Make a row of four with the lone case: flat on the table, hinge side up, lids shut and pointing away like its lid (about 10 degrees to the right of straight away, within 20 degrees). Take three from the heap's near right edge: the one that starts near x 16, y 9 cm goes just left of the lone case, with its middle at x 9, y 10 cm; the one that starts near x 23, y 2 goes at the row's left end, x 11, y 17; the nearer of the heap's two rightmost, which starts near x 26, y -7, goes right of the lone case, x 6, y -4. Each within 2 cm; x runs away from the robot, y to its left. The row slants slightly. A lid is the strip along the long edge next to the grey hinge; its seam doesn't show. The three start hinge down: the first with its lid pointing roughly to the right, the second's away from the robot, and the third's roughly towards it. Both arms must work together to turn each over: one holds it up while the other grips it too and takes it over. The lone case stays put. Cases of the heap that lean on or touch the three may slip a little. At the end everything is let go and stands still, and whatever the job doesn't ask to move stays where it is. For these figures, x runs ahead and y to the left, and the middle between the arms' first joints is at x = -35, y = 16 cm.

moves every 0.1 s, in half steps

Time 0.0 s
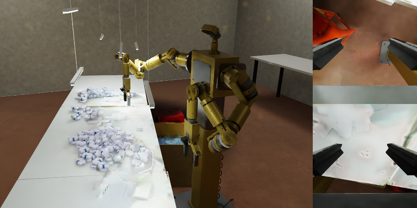C520 R444697782499600502464498593091e467644827 L546695562501600499465501594092e582648539

L490502509501502503500e495500502
R502502505 L457504531502504507500e479498511
R502502505 L418506566504510512500e459498525
L387504599506518519500e441496538
L363500631507526526500e428492550
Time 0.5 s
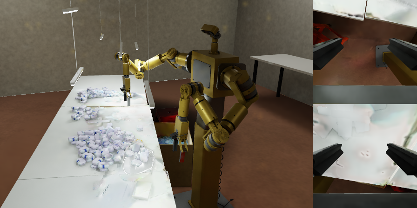C520 R444697782499600502464498593091e467644827 L526697580489599504476494597092e573648546

L351492658505530532500e420486562
L347482680504534536500e414478573
L353470698503540539500e415472582
L368458709500544540500e419466588
L390448713498546540500e427462590
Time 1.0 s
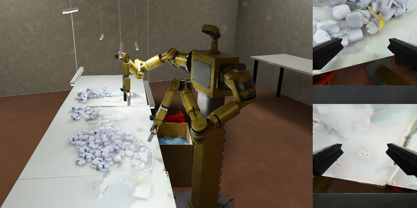C520 R444697782499600502464498593091e467644827 L489691633460590517517488598092e553642565

L416444708498544540500e439460586
L445448693499542538500e453462576
L466454658497538531500e464468564
L481464617496528522500e475474551
L488476568499514515500e485482531
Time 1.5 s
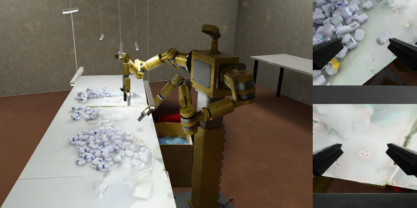C520 R444697782499600502464498593091e467644827 L479681674446577532549498587092e543634582

L494488523500504506500e495492509
L494496498
L491496495
L493496495
L494494493
L494494493
L495498496
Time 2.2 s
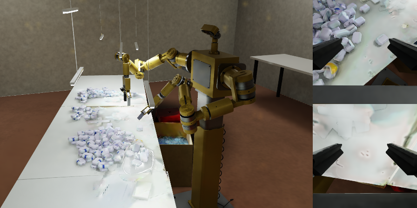C520 R444697782499600502464498593091e467644827 L478679677444576534551500586092e542633584

L496498499
hold
hold
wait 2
L492510504500502500500e499500502
L474532512499506497500e501502504
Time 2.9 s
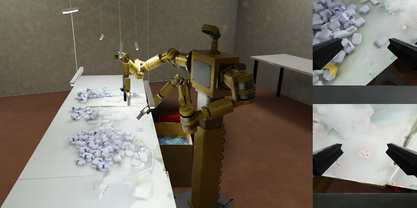C520 R444697782499600502464498593091e467644827 L476680678444576534552500585092e542633584

L451556518498510495500e498502510
L431568515498510495500e497502514
L424568504499506497500e497502514
L429554495499504502500e498502510
L452534491e500502506
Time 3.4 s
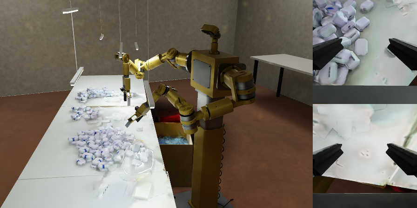C520 R444697782499600502464498593091e467644827 L458695680448577537559500581092e541634586

L482514496e501502503
L497504501
hold
hold
hold
L501506503500500500460
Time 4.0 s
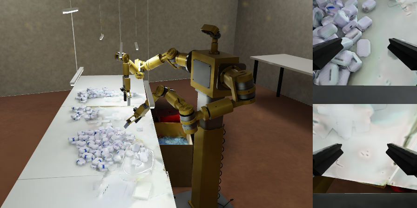C520 R444697782499600502464498593091e467644827 L457696680448577537558500581092e541634587

L501510503502500501460
L501514504502500501460
L501516504501500498460
L499516502501502498464
L497514501500502500478
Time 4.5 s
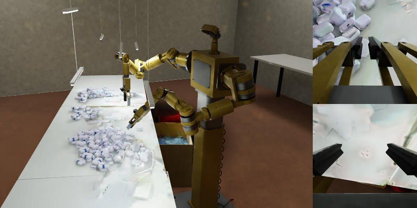C520 R444697782499600502464498593091e467644827 L457699681448576539559500581013e542636587

L496520499500500500495
L494522500
L494522498
L494520498
L498518499
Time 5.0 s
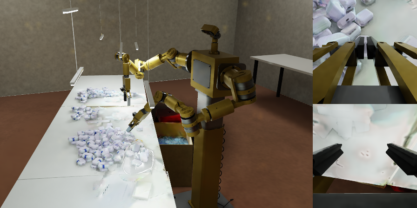C520 R444697782499600502464498593091e467644827 L455705681448576539559499581005e543638588

L501516498
L507510505
L510504512
L512502515
L513504516
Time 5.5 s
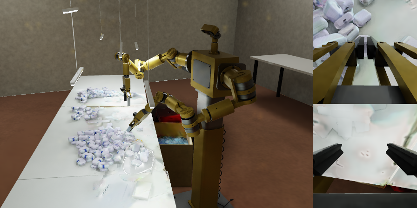C520 R444697782499600502464498593091e467644827 L456705683447576539559500581005e543639589

L512504515
L512504515
L509504510
L505492504
L504482501
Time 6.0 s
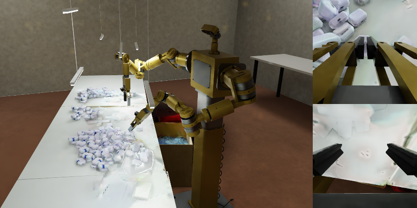C520 R444697782499600502464498593091e467644827 L458705685448576539559500580005e543639590

L503484492500500500540
L502488488500500500540
L504484484500498500535
L505478487500498500516
L503486492500500500506
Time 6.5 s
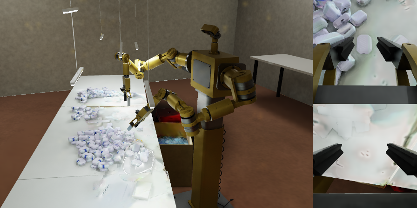C520 R444697782499600502464498593091e467644827 L460701683448577538559500581052e543638588

L499494497
hold
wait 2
L499510497497500497500
L499520497495500496500
L498520499495500496500
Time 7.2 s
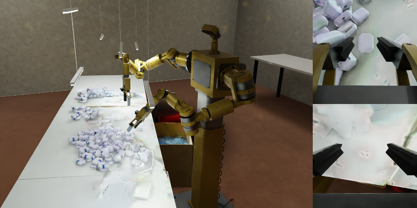C520 R444697782499600502464498593091e467644827 L460703682449578537559500581052e542637588

L502522501496500494500
L499520502496498494500
L500522500496498494500
L499518502
L496514505
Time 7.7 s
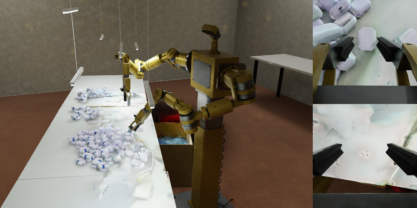C520 R444697782499600502464498593091e467644827 L460708681453582533558500582052e541636593

L494510504
L496508505
L497504503498500499460
L499502502498500499460
L501498503500500500460
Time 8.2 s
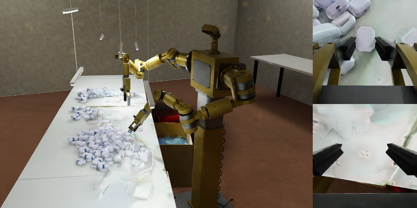C520 R444697782499600502464498593091e467644827 L459710682453582533558500581042e541636594

L502500501500500500460
L500500500500500500460
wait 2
L506488496
L512474491
L512460490
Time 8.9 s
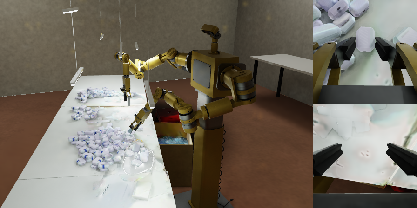C520 R444697782499600502464498593091e467644827 L461707682454582533558501581042e541635593

L513452488
L516442487
L518436485
L509460493
L499486497
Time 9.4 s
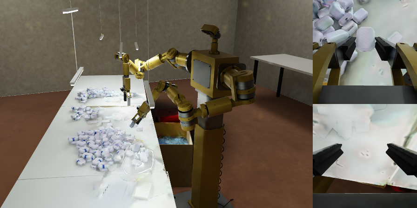C520 R444697782499600502464498593091e467644827 L465695679453582533558500581042e540630589

hold
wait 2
R500500500500460500500 L500500500520466486490
R500500500501422498500 L500500500540430472490
R497500503503416499500 L503504503545424470490
R497498503503416499500e493458531 L504504506545424470490
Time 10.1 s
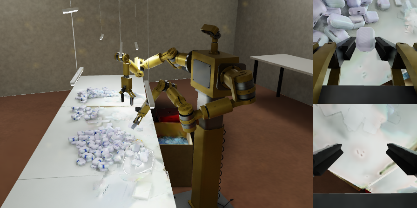C520 R445698781499600501419499558091e467641830 L464694678453582533508467594042e541635591

R499498504501416498500e493458531 L505504504546424468490
R495496509503416499500 L504502506545426470490
R496498505503416499500 L504502506545426470490
R499498502501416498500 L506502507546424468490
R499498502501418498500 L504504506544424467490
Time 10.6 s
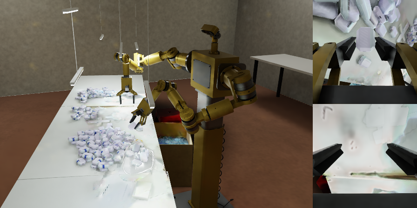C520 R444698782499600502403500477091e466634836 L464694678453582533434443548042e545644595

R497498501501416498500 L504502508545426470490
R502488488487448495467 L509490510540460485490
R508478479474482490467 L513478511535496502490
R507476481472488490476 L510478502535500504490
R508478484473488488495 L510482495535500504490
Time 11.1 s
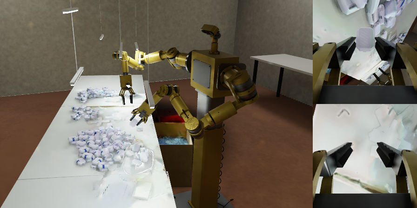C520 R446693776507598483419496442056e468630844 L466688681450571550422438509042e552656590

R506480483472488490500 L510480497535502504490
R506480483471488492500 L512482496533502502490
R508480484471488492500 L509480499535502502490
R509480482472488490500 L509480499535502502490
R511482483471488492500 L511482498534502500490
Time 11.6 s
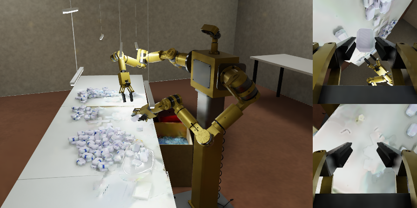C520 R449686769519588457427483434056e472629854 L468680682450548572424436490042e565667581

R509480480469490493500e521492535 L511480498534504500490
R510482484471490492500 L509478499534504500490
R510482484470490493500 L507480498534504500490
R510480478468490495500 L509478499534506500490
R511486483470492493500 L509478499535506498490
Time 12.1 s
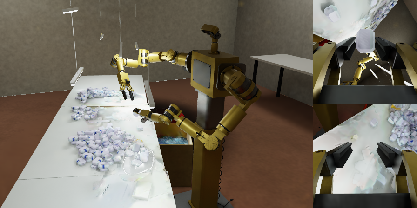C520 R451679762529570434433465434056e477630860 L471673683455520587424440475042e574674578

R509484480468492495500 L506476500535508498490
R510482478468490495500 L508476503535508498490
R507492488484496496500 L502486501520504497490
R502498494 L499498502506500496490
hold
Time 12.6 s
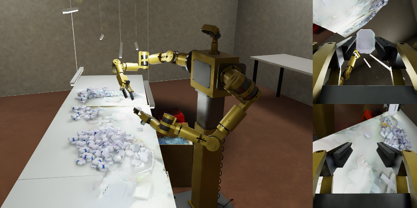C520 R452676759534557425435456438056e478634860 L472669683459505591422447467042e576676581

hold
hold
hold
R502500484494500498500e499512491
R509498440481500493500e499536474
R521490384464500487500e498562452
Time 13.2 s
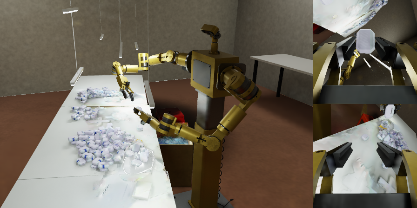C520 R453676750535549420434452442056e478639856 L472669683459504591422447467042e576676581

R533480340454498481500e497580427
R545472312451498478500e496584405
R556460299451498478500e502580390
R566458309457498478500e503568386
R568458331467496479500e506552391
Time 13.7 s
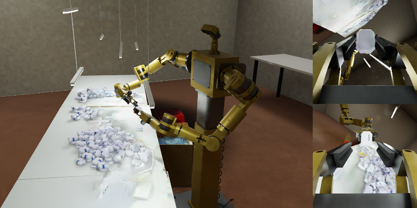C520 R465668703540505408424446464056e479657834 L472669683459504591422447467042e576676581

R563466368478496485500e506534408
R543476418486496493500e503518444
R522490470495496496500e501506475
R503498492
hold
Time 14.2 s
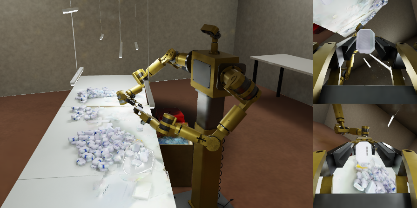C520 R472664688542495409422447467056e479662822 L472669683459504591422447467042e576676581

hold
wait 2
R499504497
R498508495
R498510495
R498508493
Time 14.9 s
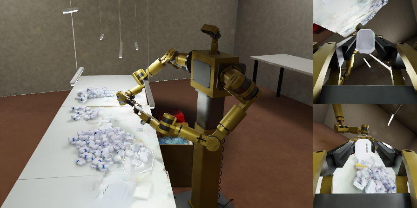C520 R471666687541495409422447467056e479662820 L472669683459504591422447467042e576676581

R498506495
R498506495
R498506495
R499504496
R499504496e508510496
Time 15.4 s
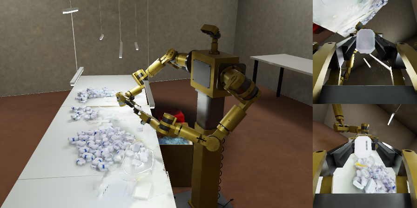C520 R471667686541495409422447467056e479662818 L472669683459504591422447467042e576676581

R499504496500502500500e508510496
R498502495
R501506498
hold
R501502496500500500496
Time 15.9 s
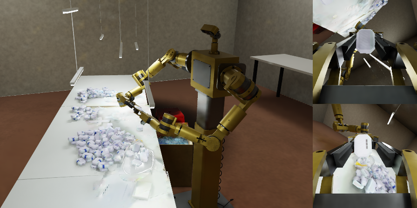C520 R470668685541495409421447468056e480663817 L472669683459504591422447467042e576676581

R501502496
R501502496
R502502494
R502500494
R499502496
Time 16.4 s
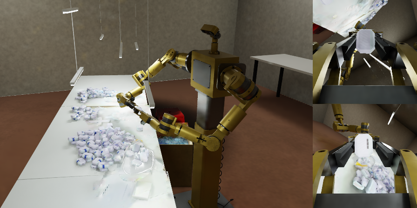C520 R471669684541495409421447468053e480664816 L472669683459504591422447467042e576676581

R499502496
R501500496
R503500499499500502460
R501500498499500502460
R501500498500500500460
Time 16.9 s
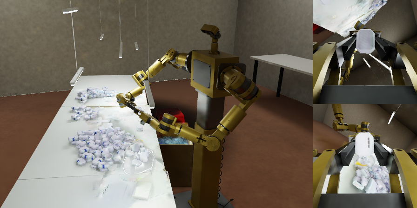C520 R471669684541496409422447468042e480664816 L472669683458504591422447467042e576676581

R500500500500500500460
R500500500500500500460
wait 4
L500500500500500500516
L500500500500500500516
L500500500500500500514
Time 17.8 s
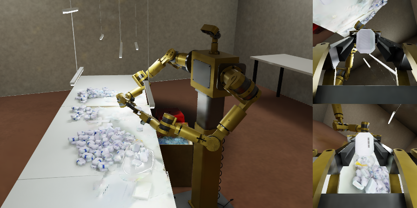C520 R471669684541496409422447468042e480664816 L472669683458504591422447467054e576676581

L500500500500500500505
hold
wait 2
R498498506 L506498489
R497498509 L510496478
R495500509 L508500477
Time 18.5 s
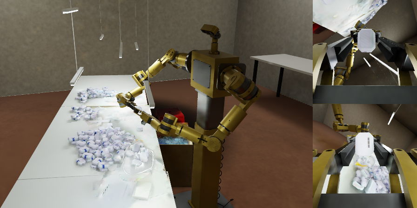C520 R471669684541495409422447468042e480664816 L473668681459504591422447467056e577676579

R494500511 L508500477
R493498512 L510498474
R494500511 L508498477
R501512504513502498490 L501504485495498496500
R504524501525504494490 L495510492492496493500
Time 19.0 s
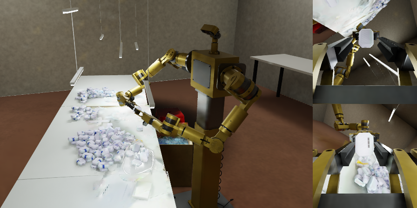C520 R470670686540500408420451465042e479662820 L475668676458507591421449467056e579676575

R505528504529504498490 L494512493490496492500
R503528503529506498490 L494510493490496492500
R502524505527506497490 L493508491489496494500
R504526506527506497490 L495508492490494492500
R503524503527508497490 L494508493490494492500
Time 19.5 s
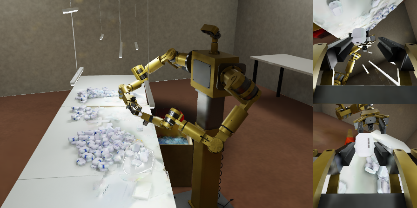C520 R472678686535523409415466459042e475654828 L473671675455519587418453467056e578673571

R503524503526508499490 L494510493488496493500
R503524503526508499490 L492508493490496492500
R504522501526508499490 L494506493490496492500
R502520501526510499490 L494508493490494492500
R502520501526510499490 L492508493489494494500
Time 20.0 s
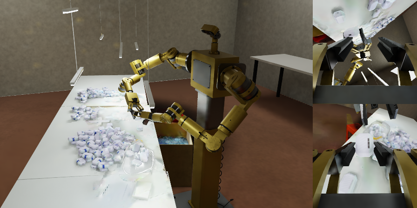C520 R473686687528546415410481460042e469643830 L471674673453530583416458467056e574670569

R502520501525510501490 L494508493489494494500
R503518499523510500490 L494506493490494492500
R503518497523510500490 L494508493490496492500
R503518497523512500490 L492506493489496494500
R505516498523512500490 L492506493492494493500
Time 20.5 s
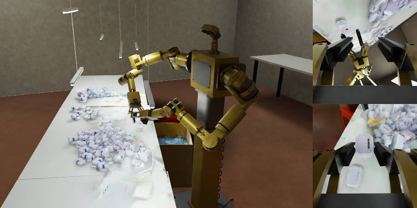C520 R472693688519563425406491468042e464634826 L470677671452541577414461467056e570667569

R505518498523514500490 L493506495492494493500
R502506494512506502490 L496502499495496496500
R504506495510504502490 L496502499494498498500
R504518499517512500490 L495508496491496495500
R504510495512508502490 L495502496495496496500
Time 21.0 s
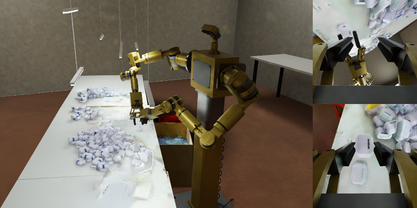C520 R473698688512576436402497479042e461627816 L469679669451549572414464465056e567664570

R504508495512506502490 L496500499497498497500
R504514499515510499490 L495504496493496495500
R506510496513508500490 L495502496493496495500
R503506497508504501490 L498500499
R503506497 Le499508515
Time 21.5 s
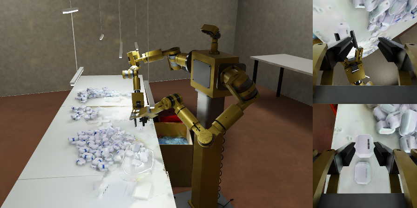C520 R475701688508582443401499485042e461624809 L468680669451554568413465465056e564662571

R501510498 Le502512518
R500512500 L501500504
R500510500
R500510500
R500506500
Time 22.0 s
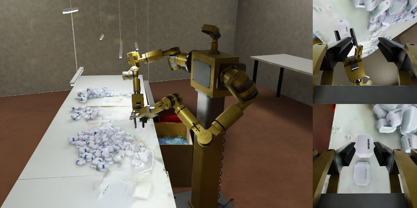C520 R474703687508582443401499485042e461625809 L468680669451554569413465465056e564664574

R502506501
R500508500
R499508502 Le501510515
R500506500 Le502510518
R500506500 L501498504
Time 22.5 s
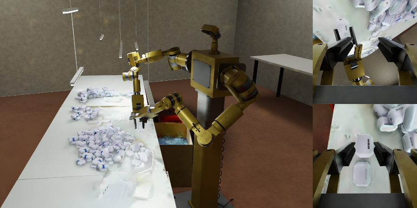C520 R474704687508582443401499485042e461625809 L468680669451554569413465465056e564665575

R500506500
R500506500
R499504502
R499504502
R500504500
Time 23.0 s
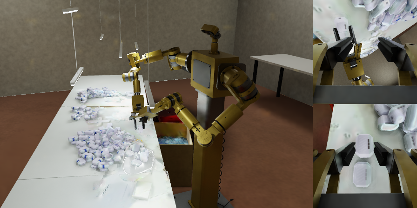C520 R474705687508582443401499485042e461626809 L468680669451554569413465465056e564665575

R500506500 Le502508513
R500506500 Le502508513
R500506500 L501498503
R500504500
R500504500
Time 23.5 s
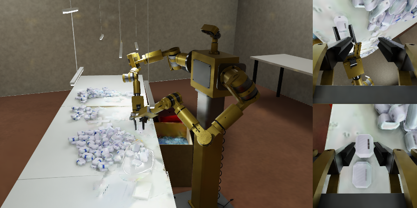C520 R474707687508582443401499485042e461627809 L468680669451554568413465465056e565666577

R499504502
hold
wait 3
R500502500
R500504500
R500504500
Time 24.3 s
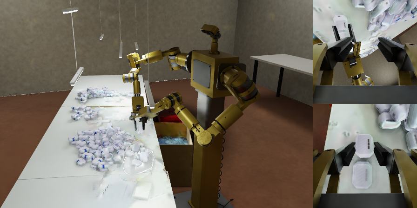C520 R474708687508582443401499485042e461627809 L468679669451554569413465465056e565666577

R500504500
R500504500
R500506500
R500506500
R500504500
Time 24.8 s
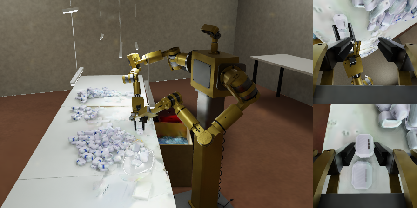C520 R474709687508582443401499485042e462628809 L468679669451554569413465465056e565666577

R500504500
R500506500
R500500500
R500500500
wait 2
R500500500500500500514
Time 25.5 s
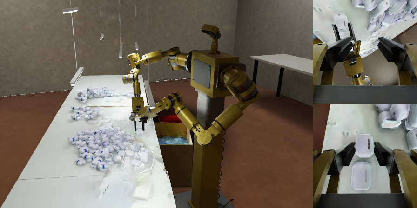C520 R474709687508582443401499485042e462628809 L468680669451554569413465465056e565666577

R500502500500500500512
R500502500500500500510
hold
hold
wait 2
R500486500
